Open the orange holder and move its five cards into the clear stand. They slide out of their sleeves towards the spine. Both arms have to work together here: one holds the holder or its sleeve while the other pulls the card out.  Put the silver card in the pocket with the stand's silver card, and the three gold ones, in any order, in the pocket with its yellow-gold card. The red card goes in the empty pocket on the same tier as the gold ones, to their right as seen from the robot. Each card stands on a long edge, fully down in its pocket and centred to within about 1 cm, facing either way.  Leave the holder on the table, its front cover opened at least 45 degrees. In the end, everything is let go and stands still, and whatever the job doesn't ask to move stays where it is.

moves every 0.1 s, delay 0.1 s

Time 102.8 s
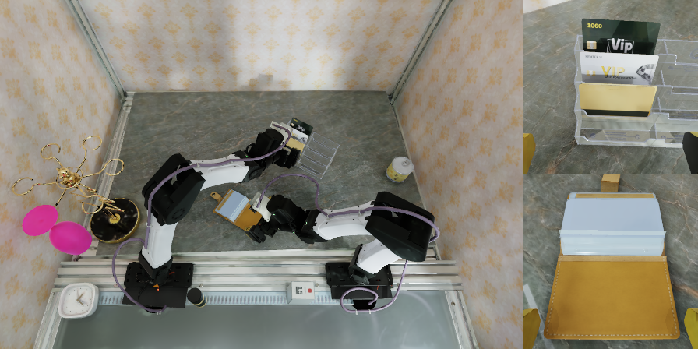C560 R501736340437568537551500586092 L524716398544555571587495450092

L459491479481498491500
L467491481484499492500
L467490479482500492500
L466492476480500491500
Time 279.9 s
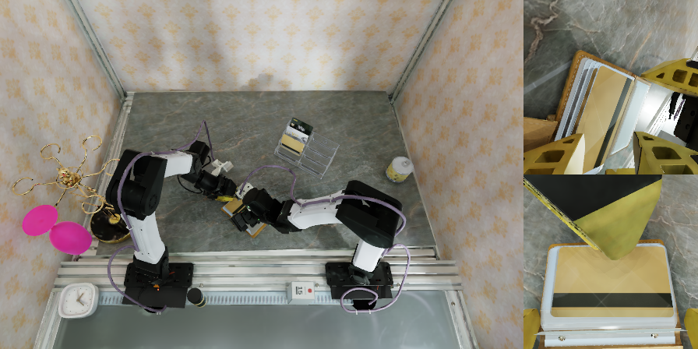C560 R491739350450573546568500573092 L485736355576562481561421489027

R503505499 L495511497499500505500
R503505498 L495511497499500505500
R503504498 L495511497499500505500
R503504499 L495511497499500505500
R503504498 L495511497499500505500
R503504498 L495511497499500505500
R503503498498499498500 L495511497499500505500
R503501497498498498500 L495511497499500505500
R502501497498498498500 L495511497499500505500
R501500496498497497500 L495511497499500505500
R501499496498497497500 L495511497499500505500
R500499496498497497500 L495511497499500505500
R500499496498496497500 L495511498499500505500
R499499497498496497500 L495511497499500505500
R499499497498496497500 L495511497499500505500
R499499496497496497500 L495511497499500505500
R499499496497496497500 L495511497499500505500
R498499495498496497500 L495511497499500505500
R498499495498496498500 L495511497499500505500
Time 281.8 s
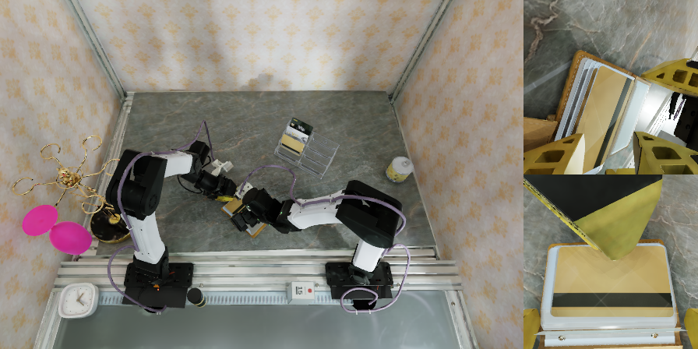C560 R491739349451574546568500573092 L485736355576562481561421489027

R498499496498496499500 L495511497499500505500
R498498497499497500500 L495511498499500505500
R496496498 L495511497499500505500
R495494501500499503500 L495511497499500505500
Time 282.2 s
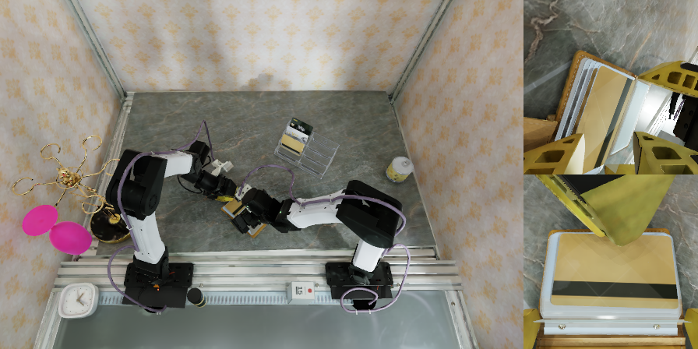C560 R493740348453577542566499575092 L485736355576562481561421489027

R494493502501500503500 L495511497499500505500
R495494502501500503500 L495511497499500505500
R497495503501501503500 L495511497499500505500
R497495502 L495511498499500505500
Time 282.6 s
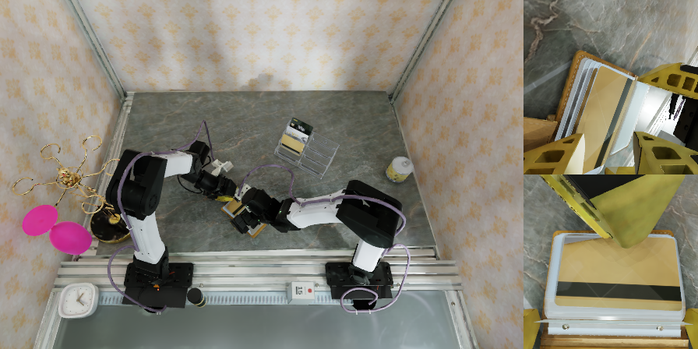C560 R492740348452577542565500576092 L485736355576562481561421489027

R497495502 L495511497499500505500
R496495501 L495511497499500505500
R496495501 L495511497499500505500
R495496500 L495511497499500505500
R495496500 L495511497499500505500
R495496500 L495511497499500505500
R495496500 L495511497499500505500
R494496500 L495511497499500505500
R494496499 L495511497499500505500
R494496500 L495511497499500505500
R494496500 L495511497499500505500
R494496500 L495511497499500505500
R494496500 L495511497499500505500
R494496500 L495511497499500505500
R495497500 L495511497499500505500
R495497499 L495511497499500505500
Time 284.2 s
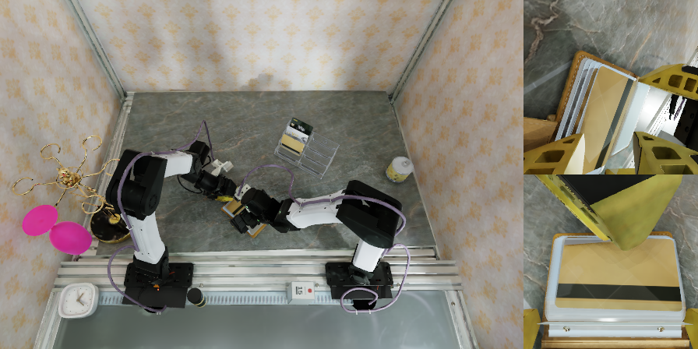C560 R492739348452577543566500575092 L485736355576562481561421489027

R496498499 L495511497499500505500
R496498499 L495511497499500505500
R496498499 L495511497499500505500
R496498499 L495511497499500505500
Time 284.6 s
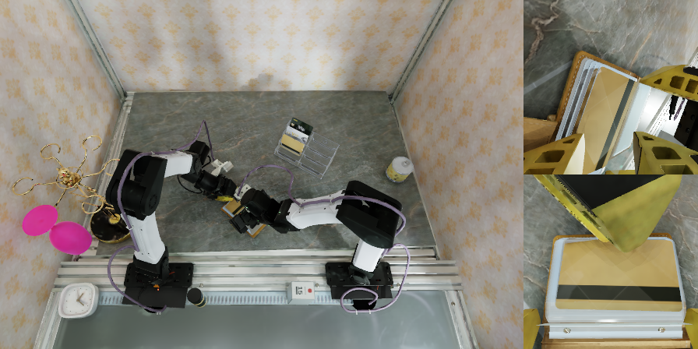C560 R491739348452576544567499574092 L485736355576562481561421489027

R496498499 L495511497499500505500
R496499500 L495511497499500505500
R497499500 L495511497499500504500
R497498500 L495511497499500504500
R497498500 L495511497499500505500
R497498500 L495510497499500505500
R497498500 L495510497499500505500
R497498500 L495511497499500505500
R497498500 L495511497499500505500
R497498499 L495510497499500505500
R496498498 L495511497499500505500
R496498498 L495511497499500505500
R496498497 L495510497499500505500
R495497497 L495511497499500505500
R495497496 L495511497499500505500
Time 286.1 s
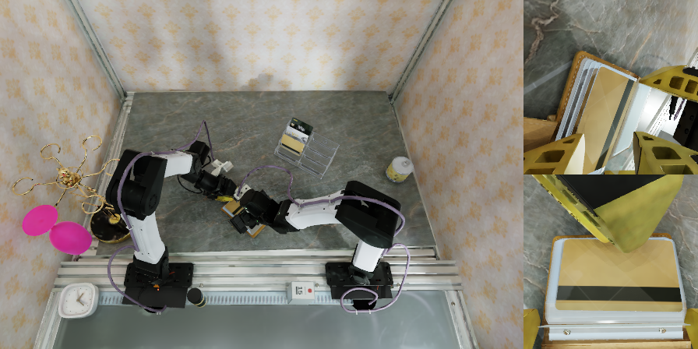C560 R491739348453576544567499574093 L485736355576562481561421489027

R495497496 L495511497499500505500
R495498495 L495511497499500505500
R495498495 L495511497499500505500
R495498495 L495511497499500505500
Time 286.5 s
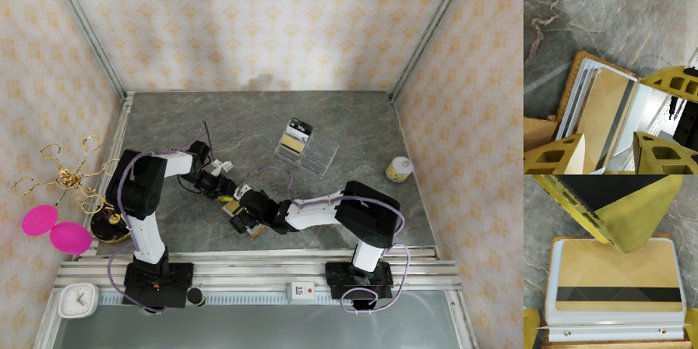C560 R491739348453576545568498573093 L485736355576562481561421489027

R495498496 L495511497499500505500
R495498495 L495510497499500505500
R495498496 L495510497499500505500
R496498496 L495511497499500505500
R496498496 L495511497499500505500
R496498496 L495510497499500505500
R496498496 L495511497499500505500
R496498496 L495511497499500505500
R496498496 L495510497499500505500
R496498496 L495510497499500505500
R496498496 L495510497499500505500
R496498496 L495511497499500505500
R496498496499498501493 L495511497499500505500
R496498496499498501493 L495511497499500505500
R496498496499498501494 L495510497499500505500
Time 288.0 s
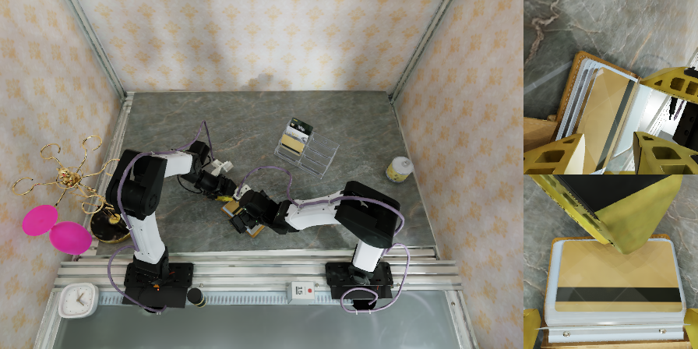C560 R491739348453576546568498573090 L485736355576562481561421489027

R496498496 L495511497499500505500
R496498496 L495511497499500505500
R496498497 L495511497499500505500
R496498497499498501506 L495511497499500505500
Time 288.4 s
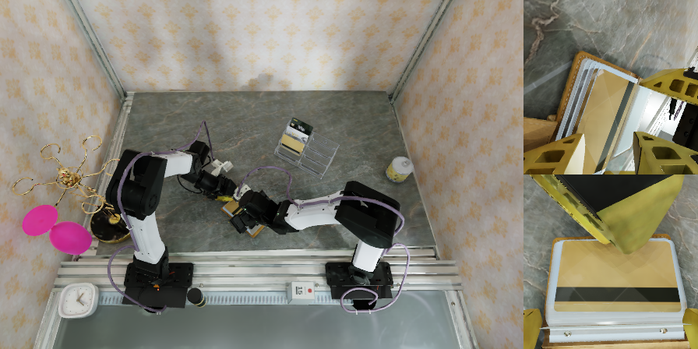C560 R491739348453576546568498573090 L485736355576562481561421489027

R497499497 L495511497499500505500
R497499497 L495511497499500505500
R497499498 L495511497499500505500
R498499499 L495510497499500505500
R499499499 L495510497499500505500
L495511497499500505500
R499499499 L495511497499500505500
R499499499 L495511497499500505500
R499499499 L495510497499500505500
R499499499 L495511497499500505500
R499499499 L495511497499500505500
R499499499 L495511497499500505500
R499499499 L495511497499500505500
R499499499 L495510497499500505500
R499499499 L495510497499500505500
R499499499 L495511497499500505500
R499499499 L495511497499500505500
R499499499 L495510497499500505500
R499499499499498501490 L495511497499500505500
R499499499 L495511497499500505500
R499499499 L495511497499500505500
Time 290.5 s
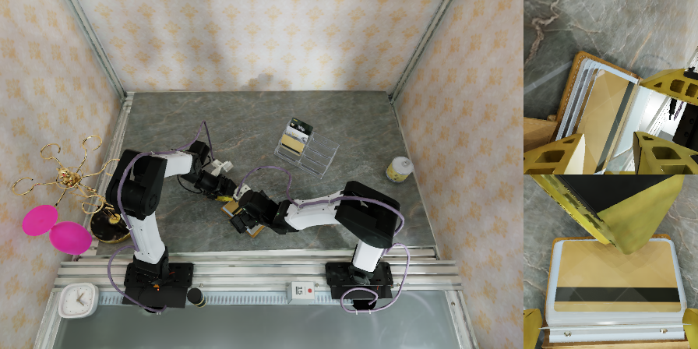C560 R491739348454576546568498573090 L485736355576562481561421489027

R499499499 L495511497499500505500
R499499499 L495510497499500505500
R499499499 L495511497499500505500
R499499499 L495511497499500505500
R499499499 L495510497499500505500
R499499499499499501490 L495510497499500505500
R500499498499500501490 L495511497499500505500
R500499498499502501490 L495511497499500505500
R501499498499503501490 L495511497499500505500
R502499498499505501490 L495510497499500505500
R503499498499507501490 L495511497499500505500
R504499498499508501490 L495511497499500505500
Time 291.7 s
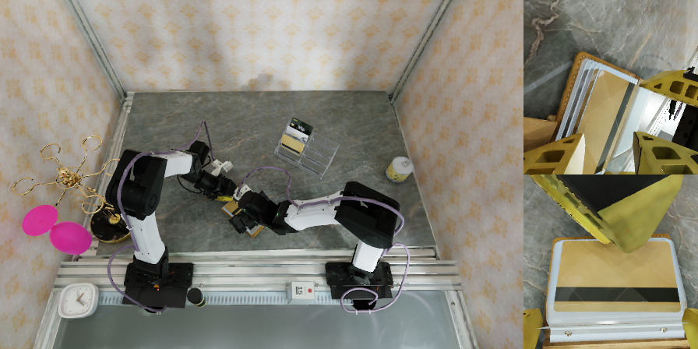C560 R491739348454576546570498572089 L485736355576562481561421489027

R503499499499507501490 L495511497499500505500
R503499500499505501490 L495511497499500505500
R503499501500504500490 L495511497499500505500
R504499501 L495511497499500505500
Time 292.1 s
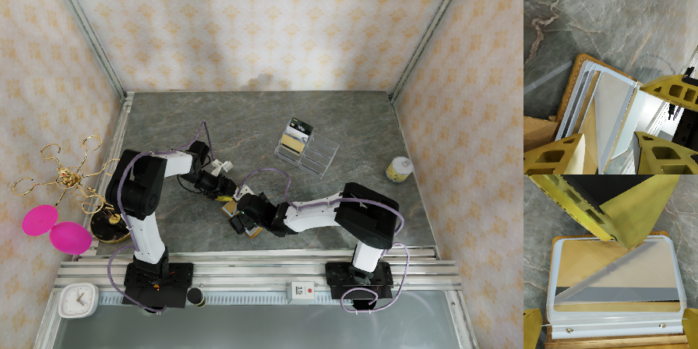C560 R491739347455576548572499569089 L485735355577561481561421489027

R504499501 L495511497499500505500
R504499502 L495511497499500505500
R503499502 L495511497499500505500
R503500502 L495511497499500505500
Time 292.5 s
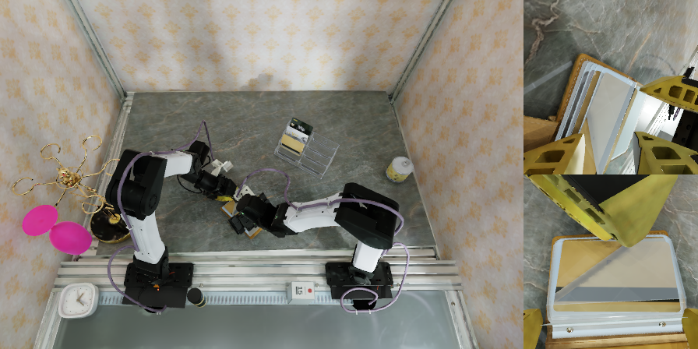C560 R491739347456576548573499568089 L485735355577561481561421489027

R503499502 L495511497499500505500
R503499502 L495511497499500505500
R503500502 L495511497499500505500
R503500502 L495511497499500505500
R503500502 L495511497499500505500
R502500501500500500514 L495511497499500505500
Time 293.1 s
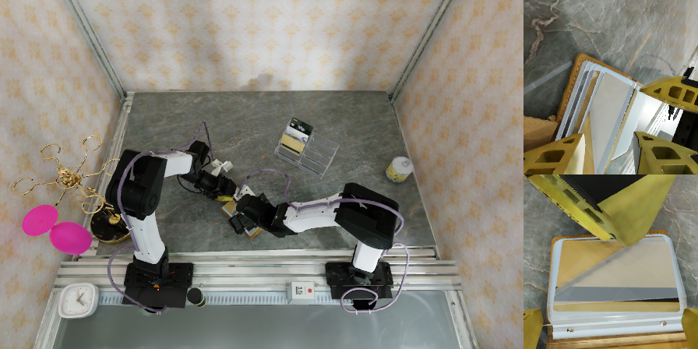C560 R491739347456576548574500568088 L485735355577561481561421489027

R500499500500500500505 L495511497499500505500
R500499499 L495511497499500505500
R502501498 L495511497499500505500
R504502497 L495511497499500505500
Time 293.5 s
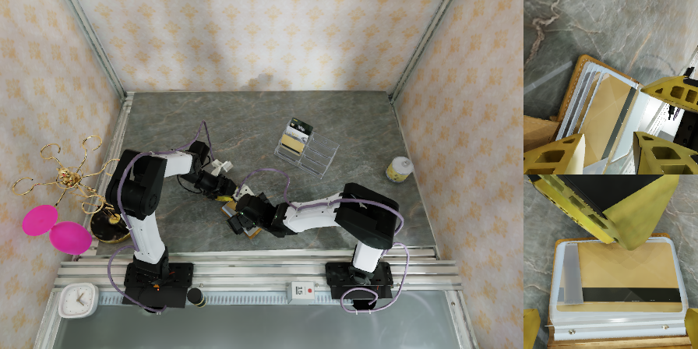C560 R490738347455575548574500568092 L485736355577561481561421489027

R505502496 L495511497499500505500
R506503495 L495511497499500505500
R506503494 L495511497499500505500
R506503494 L495511497499500505500
